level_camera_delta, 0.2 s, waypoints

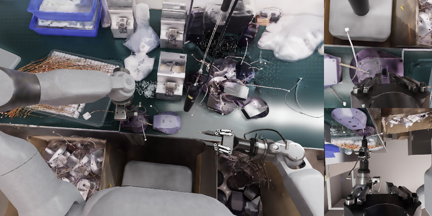R 139 681 137, -97 5 22, -22 -3 -97, 29. L -150 853 259, -5 100 -7, -100 -4 2, 16. Camera 890, 0 94 34, 100 0 0

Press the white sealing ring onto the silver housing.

R500500500500500500501 L500500500500500500498
